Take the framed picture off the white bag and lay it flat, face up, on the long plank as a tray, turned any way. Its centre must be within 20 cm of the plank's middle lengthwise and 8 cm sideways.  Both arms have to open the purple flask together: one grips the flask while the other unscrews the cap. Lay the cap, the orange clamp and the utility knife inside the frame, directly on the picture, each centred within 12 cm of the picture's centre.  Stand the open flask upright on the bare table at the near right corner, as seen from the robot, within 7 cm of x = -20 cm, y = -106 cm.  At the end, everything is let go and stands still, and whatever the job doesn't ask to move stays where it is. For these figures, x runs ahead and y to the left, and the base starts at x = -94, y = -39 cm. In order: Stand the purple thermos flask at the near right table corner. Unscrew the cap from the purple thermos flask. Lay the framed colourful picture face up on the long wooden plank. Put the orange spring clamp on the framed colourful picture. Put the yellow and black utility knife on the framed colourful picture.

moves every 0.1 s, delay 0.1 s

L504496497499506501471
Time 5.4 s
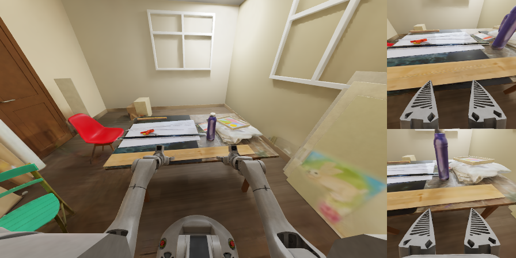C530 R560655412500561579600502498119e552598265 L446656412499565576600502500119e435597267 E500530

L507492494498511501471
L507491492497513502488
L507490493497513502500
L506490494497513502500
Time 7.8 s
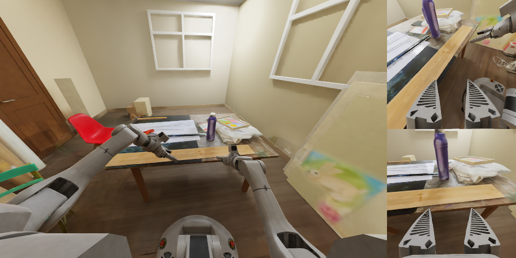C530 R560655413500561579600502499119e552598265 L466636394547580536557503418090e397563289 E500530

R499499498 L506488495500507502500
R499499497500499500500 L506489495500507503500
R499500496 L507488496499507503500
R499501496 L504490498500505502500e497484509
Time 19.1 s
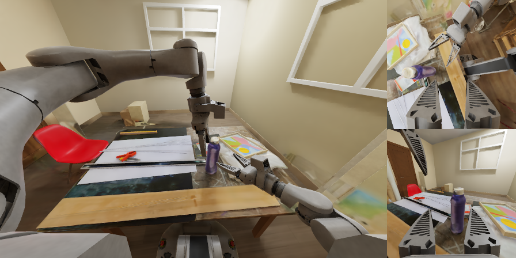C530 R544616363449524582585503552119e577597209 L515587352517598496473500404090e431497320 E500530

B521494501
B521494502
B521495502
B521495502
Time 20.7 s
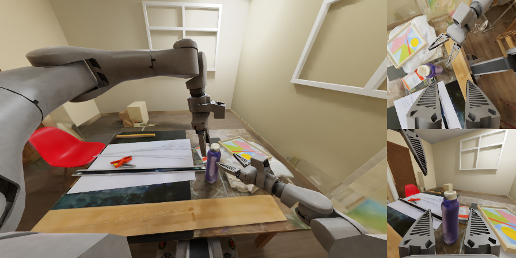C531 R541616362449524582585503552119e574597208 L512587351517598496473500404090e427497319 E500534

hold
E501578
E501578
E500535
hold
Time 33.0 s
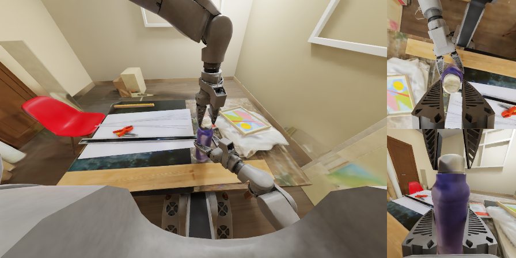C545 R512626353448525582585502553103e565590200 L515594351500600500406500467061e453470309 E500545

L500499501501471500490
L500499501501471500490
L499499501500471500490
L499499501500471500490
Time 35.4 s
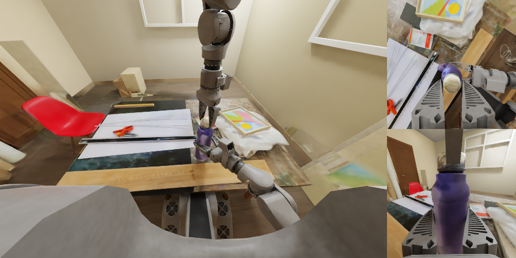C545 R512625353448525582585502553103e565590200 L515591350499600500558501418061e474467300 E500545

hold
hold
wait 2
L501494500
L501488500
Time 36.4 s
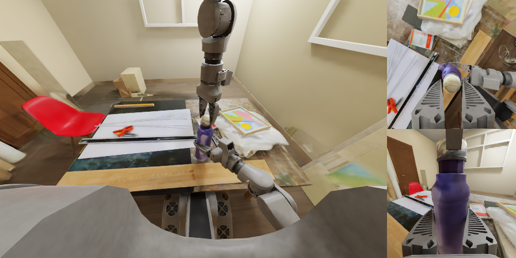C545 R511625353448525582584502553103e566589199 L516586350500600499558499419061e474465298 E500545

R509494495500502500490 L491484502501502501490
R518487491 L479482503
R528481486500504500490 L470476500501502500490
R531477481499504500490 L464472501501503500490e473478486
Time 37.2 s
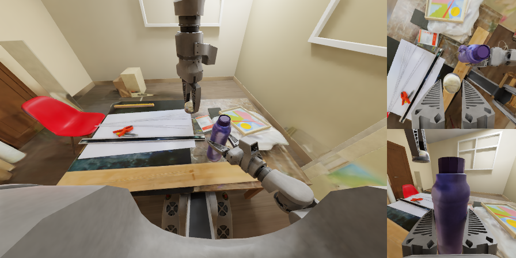C545 R533608342457524587590501544103e567577184 L493565350500600500552500415061e457453290 E500545

R533474477499505501490 L460469499500502499490e476485478
R531476479499505501490 L465469502501503499490
R525480484500503500490 L473475502
R519484488500503500490 L479481501501502500490
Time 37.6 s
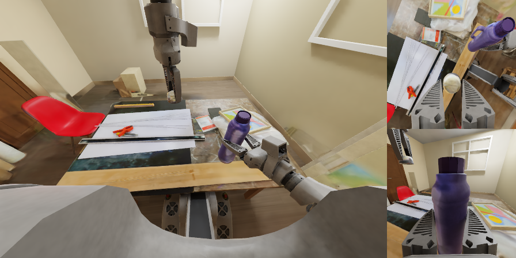C545 R546598335462525589592502539103e565567176 L479554350500600499550499413061e448449284 E500545

R509491493 L488490501e502494488
R503496497 L496496501e506496492
L501498500
hold
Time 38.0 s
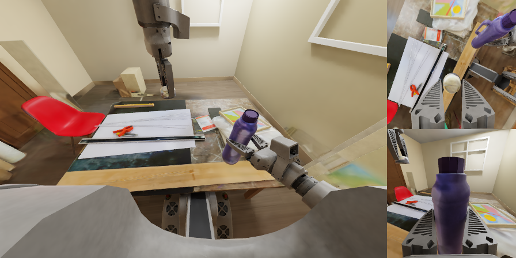C545 R548596333463525590593502537103e564563174 L475551351500600500549500413061e447447280 E500545

hold
hold
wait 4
R508504503500501499490e500505503
R530515511500504497490e500515510
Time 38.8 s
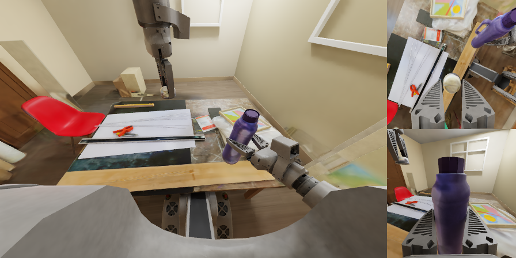C545 R549596333464525590593502537103e564566175 L475551350500600500549500413061e447447280 E500545

R562527522500509494490e498529521
R593534529501514493490e496540532
R617536531501519493490e495546541
R632532527501522496490e495548550
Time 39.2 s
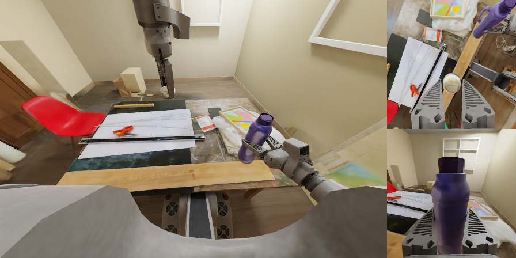C545 R585610342483528595598492519103e564577186 L475551350500600500549500413061e447447280 E500545

R636528519502524499490e495546556
R631528508502525503490e494540558
R614527498503523506490e495532556
R590526493503520508490e495525550
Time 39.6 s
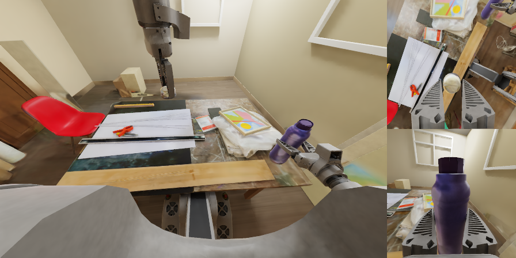C545 R638621344516526595599494485103e562592205 L475551350500600500549500413061e447447280 E500545

R563523494503515508490e496517540
R535515497502509506490e498510526
R512507500501503503490e499504512
R502503502
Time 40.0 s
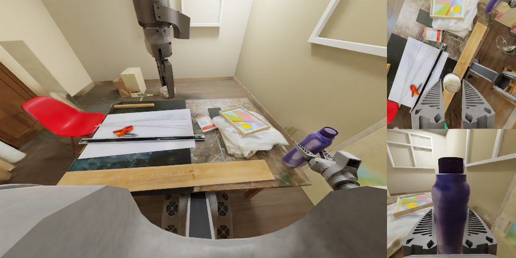C545 R655627342527525593596502472103e561597216 L475551350500600500549500413061e447447280 E500545

R501502501
hold
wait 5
R501509500
R501514500
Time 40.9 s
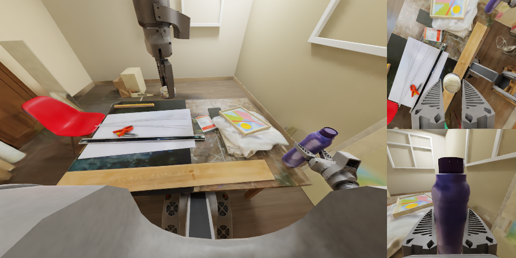C545 R656629342527525593596502471103e561598217 L475551350500600500549500413061e447447280 E500545

R500513501
R497506503
R497505504
R497505504
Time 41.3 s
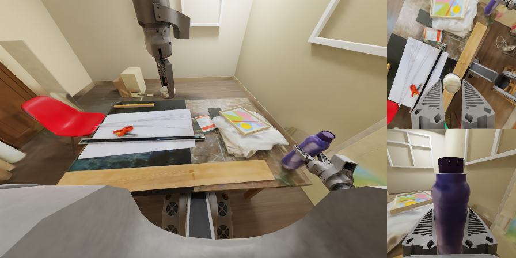C545 R657633341528525593596502471103e562598218 L475551350500600500549500413061e447447280 E500545

R497506503e502498495
R497504503e503498494
R498504500
R498505500500501500490
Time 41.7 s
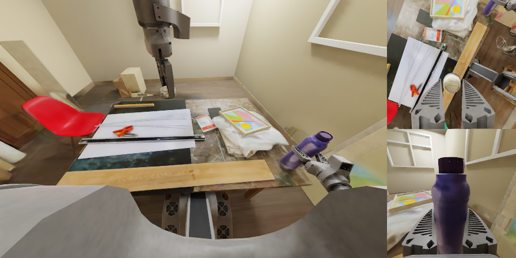C545 R657635342527525593596502471103e563598218 L475551350500600500549500413061e447447280 E500545

R497505501
R497505501
R498502501
R497500502
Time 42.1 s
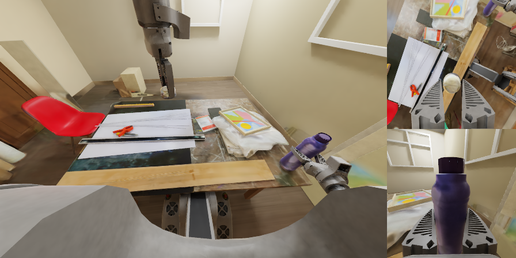C545 R657637342528525592595502470103e562598218 L475551350500600500549500413061e447447280 E500545

R497499502
R497499502
R497499502
R498499502
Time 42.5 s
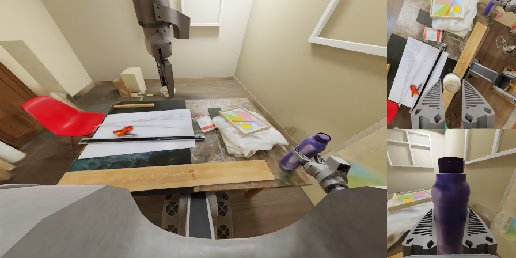C545 R656637342528525593595502470103e562598218 L475551350500600500549500413061e447447280 E500545

hold
hold
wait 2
R500500500500500500518
R500500500500500500518
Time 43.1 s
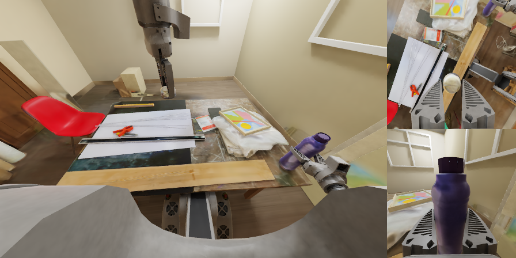C545 R656636342528525593596502470103e562598218 L475551350500600500549500413061e447447280 E500545

R500500500500500500517
R500503499500500500505
R500503499
R500503499
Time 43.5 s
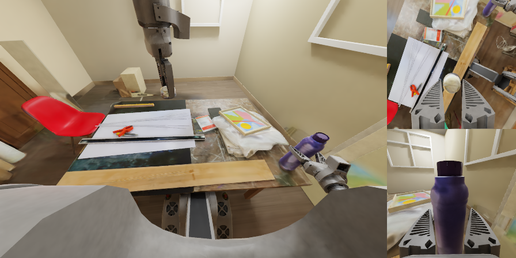C545 R656636342528524593596502471119e562598218 L475551350500600500549500413061e447447280 E500545

hold
hold
hold
R499485497
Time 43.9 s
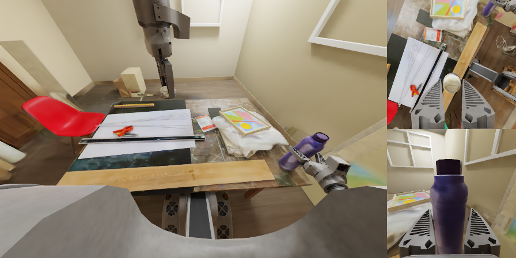C545 R656636342528525593596502470119e562598217 L475551350500600500549500413061e447447280 E500545

R498469494
R499455487
R499449484
R498446484
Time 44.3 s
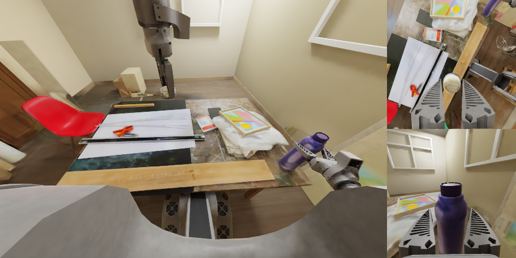C545 R655619340528524593596502471119e562596213 L475551350500600500549500413061e447447280 E500545

R498447485e511490477
R494448490498499500500e517491481
R490448495496498500500
R479455511493495500500
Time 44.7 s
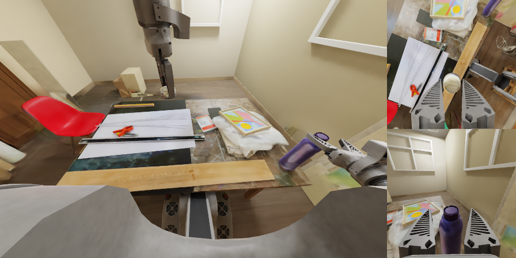C545 R653597336527526593596502472119e569593208 L475551350500600500549500413061e447447280 E500545

R470462524490493499500
R466463532490492498500
R466464535490491498500
R466463536489491498500
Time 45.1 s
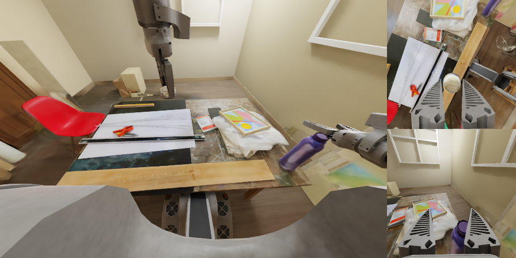C545 R640585347517540590598499482119e589591217 L475551350500600500549500413061e447447280 E500545

R468460535490492498500
R473466530489492497500e587434525
R472467529488492497500e578428530
R480477520490494497500e555444524
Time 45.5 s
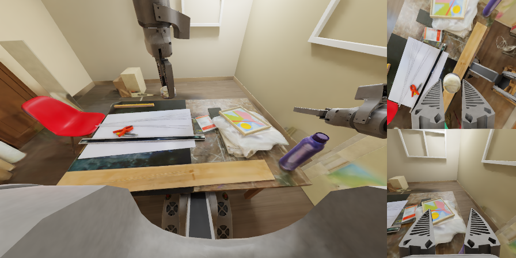C545 R630574357509548588600498491119e612581229 L475551350500600500549500413061e447447280 E500545

R489485511494497497500e532464516
R499494503498499497500
hold
hold
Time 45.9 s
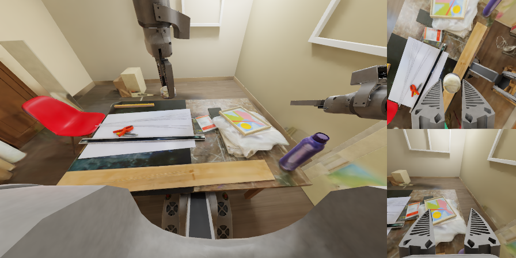C545 R627570360508552585600495493119e622571233 L475551350500600500549500413061e447447280 E500545

hold
hold
R499501500e501499501
R496503504500499501500e500500504
R490506508499498503500e499502508
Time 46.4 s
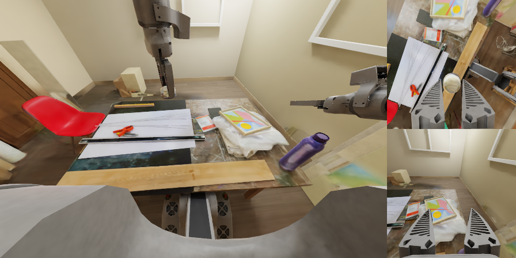C545 R626571360507552585600496494119e622571234 L475551350500600500549500413061e447447280 E500545

R486507514500497505500e498504513
R481507518500496506500e497506516
R478509522500496507500e496507519
R473510525500495508500e495507523
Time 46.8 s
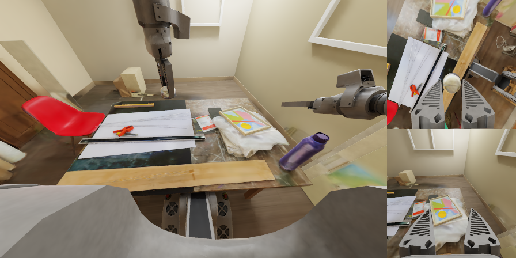C545 R619577367498554584600504500119e621573239 L475551350500600500549500413061e447447280 E500545

R468510528500494508500e495507526
R464510531499494508500e494506529
R461509532499493508500e494504532
R457508533499492508500e493504533
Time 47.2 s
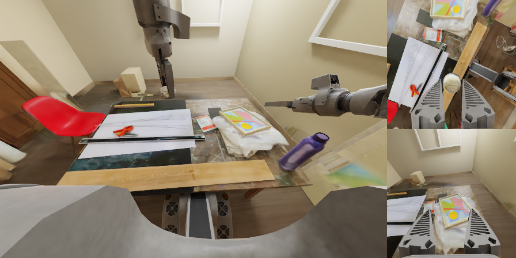C545 R603584377483556581598516510119e618576250 L475551350500600500549500413061e447447280 E500545

R455510533498492507500e492502535
R453509532498491506500e492500536
R453508532498491505500e492497537
R453509530497491504500e492495537
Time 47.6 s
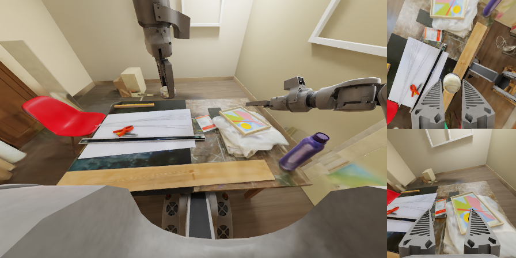C545 R582593388467559574594526522119e615576263 L475551350500600500549500413061e447447280 E500545

R454510528496491503500e492492537
R457510526496492501500e492490536
R462509524497492500500e493488535
R467510522497493498500e493485533
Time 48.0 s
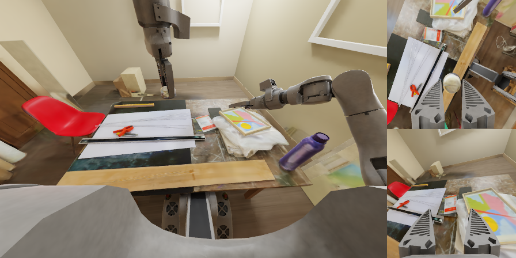C545 R563602396456564563590530532119e612573276 L475551350500600500549500413061e447447280 E500545

R473513520496494497500e494483532
R480513519496494495500e495481531
R488513518496495494500e496479529
R495511517497496493500e497478526
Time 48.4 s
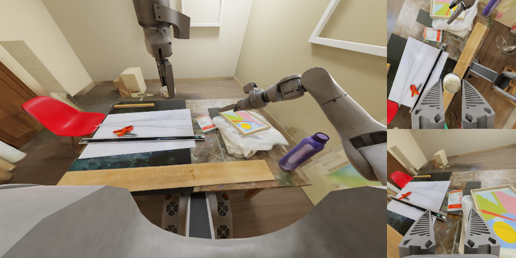C545 R552613400455572552588528538119e610567287 L475551350500600500549500413061e447447280 E500545

R504510517497497492500e497478524
R511510516497498492500e498477521
R517508515498499492500e499477518
R523506515498500491500e500478516
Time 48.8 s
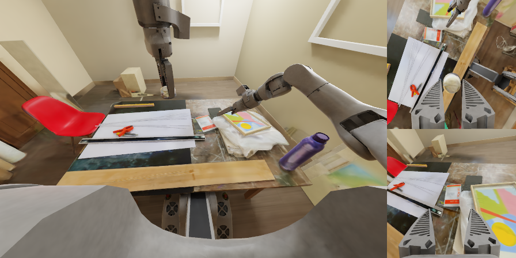C545 R555622403461581545589521540119e609560296 L475551350500600500549500413061e447447280 E500545

R527505514498501491500e500478514
R529502514499501491500e501479512
R531500513500501492500e502481510
R531498512500502493500e502482508
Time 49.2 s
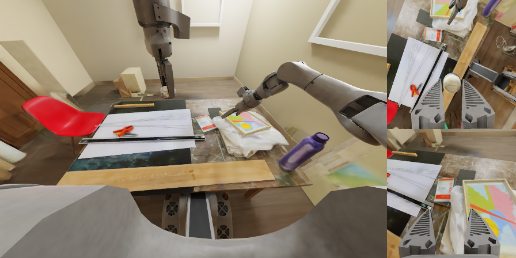C545 R566627406472587541591511539119e609552300 L475551350500600500549500413061e447447280 E500545

R530497510500502493500e501484507
R526495509500502494500e501486506
R522496508500501495500e501488505
R517495507500501497500e501491503
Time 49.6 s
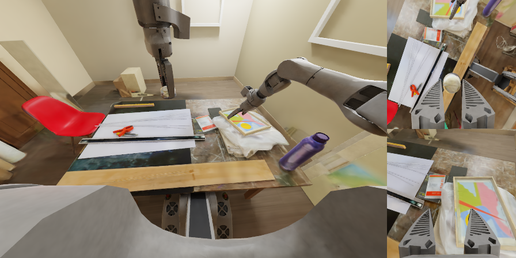C545 R577628407481590539593504537119e610548302 L475551350500600500549500413061e447447280 E500545

R510494506e501495502
R504496504e500498500
R501499502
R501499502
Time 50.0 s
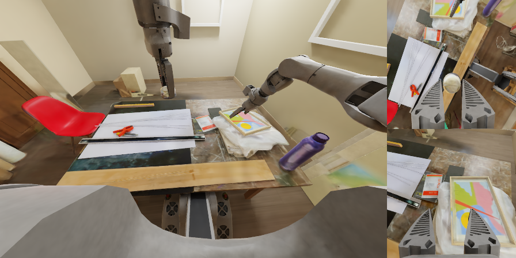C545 R579627408482590539593503536119e610546303 L475551350500600500549500413061e447447280 E500545

R501498502
R501498502
R501499502
hold
hold
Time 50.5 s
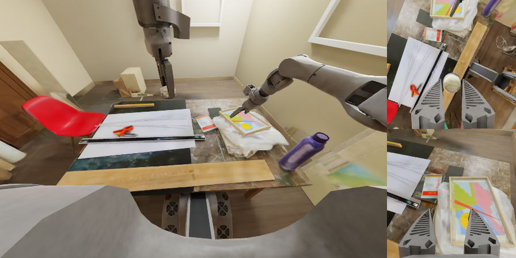C545 R580627409482590540593503536119e610546303 L475551350500600500549500413061e447447280 E500545

hold
R497513505500499500460
R495526510500499501460
R491532512500499502460
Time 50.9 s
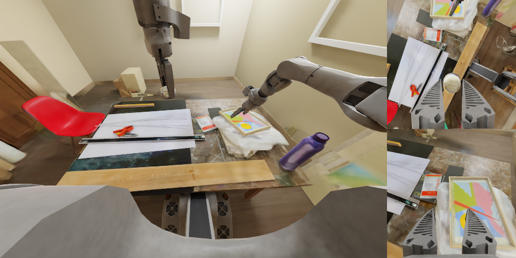C545 R579631411481590540593503537075e608547304 L475551350500600500549500413061e447447280 E500545

R492532510500499501467
R492527508500499501476
R493522506500499501495
R496514503
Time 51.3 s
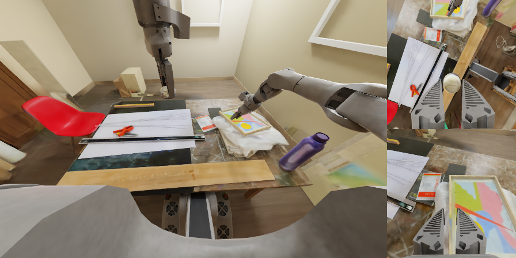C545 R577641415480589540592504538040e603551306 L475551350500600500549500413061e447447280 E500545

R496512502
R497513502
R497513502
R497511501
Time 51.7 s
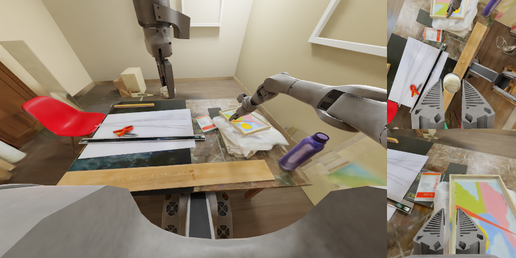C545 R576645417480589541592504538040e600552307 L475551350500600500549500413061e447447280 E500545

R497509501
R498509500
R498508500
R498508499
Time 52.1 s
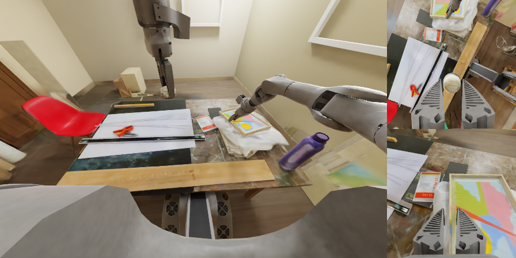C545 R575647418480589541592504538040e598553308 L475551350500600500549500413061e447447280 E500545

R498508500
R499507499
R499505498
R500504498
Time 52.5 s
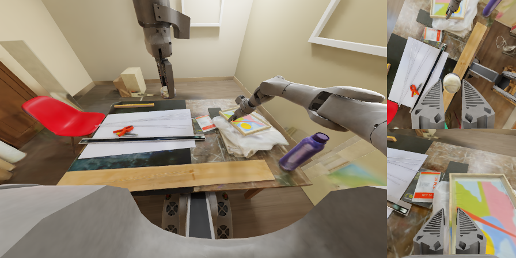C545 R575649419480589541592504538040e596554309 L475551351500600500549500413061e447447280 E500545

R500503498
R500503498
R500503498
R500502498
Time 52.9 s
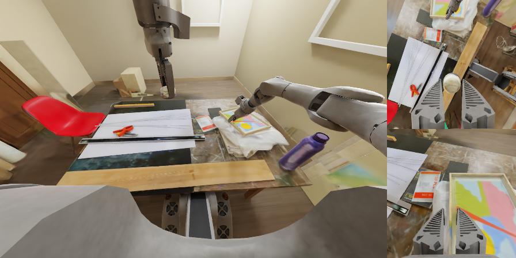C545 R575649418480589540592504538040e596554309 L475551350500600500549500413061e447447280 E500545

hold
hold
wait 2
R500500500500500500460
R500500500500500500460
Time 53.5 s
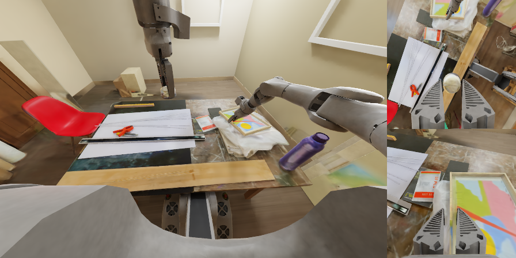C545 R575650418479589540592504538021e596554309 L475551350500600500549500413061e447447280 E500545

R500500500500500500480
R500500500500500500493
R500500500500500500493
R500500500500500500493
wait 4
R500485500
R500470500
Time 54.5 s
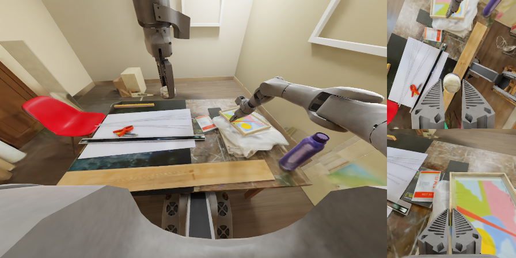C545 R575649417480590539592504539008e598553308 L475551350500600500549500413061e447447280 E500545

R494454495500498501493
R489446490501496501493
R482451479502494500493
R479458472502492500493
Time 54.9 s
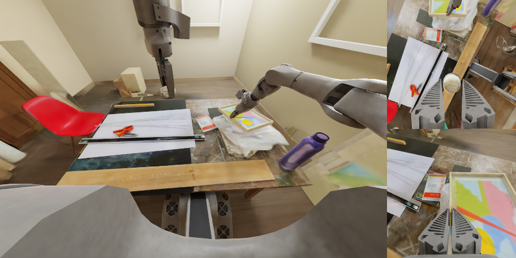C545 R570632412477589539590504544008e604548306 L475551351500600500549500413061e447447280 E500545

R480469470501491500493
R485476474501493500493
R492484488501497500493e511488494
R499493498e505490499
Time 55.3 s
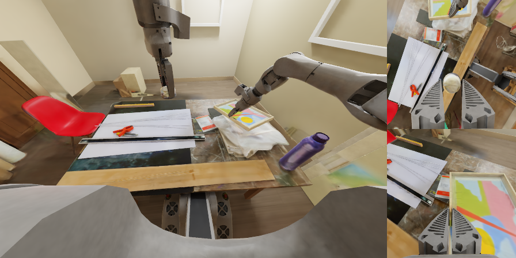C545 R562624400473589536585505552008e611545302 L475551350500600500549500413061e447447280 E500545

R501491507
R499491507
R499495503
R499496503
